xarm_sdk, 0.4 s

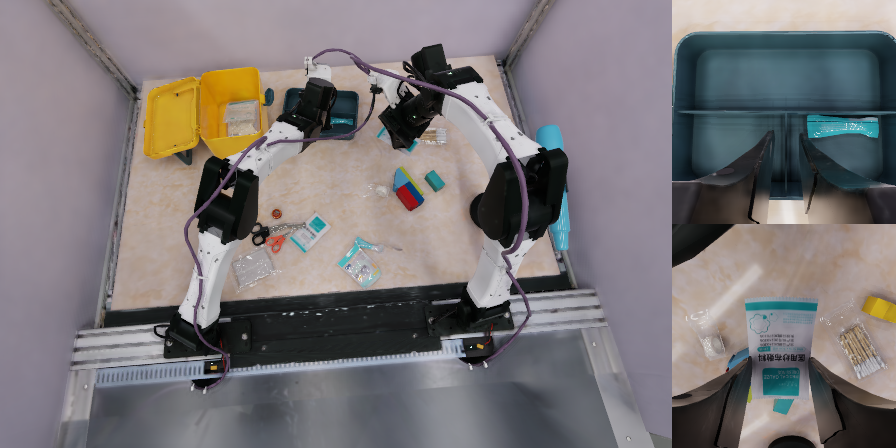R 439 -190 120, 32 37 -87, 75 -66 -1, 55. L 577 9 43, 81 -11 -58, -14 -99 -1, 23. Camera -36 -3 840, 34 -1 -94, -8 -100 -2
right.set_servo_cartesian([438.6, -190.4, 120.2, -179.6, -29.4, 48.4])
right.set_gripper_position(505)
left.set_servo_cartesian([576.7, 8.6, 43.1, -179.3, -54.5, -8.8])
left.set_gripper_position(208)

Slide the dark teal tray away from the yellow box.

right.set_servo_cartesian([438.6, -190.3, 120.2, -179.7, -29.4, 48.3])
right.set_gripper_position(127)
left.set_servo_cartesian([574.7, 8.0, 34.7, -179.0, -53.4, -9.1])
left.set_gripper_position(203)
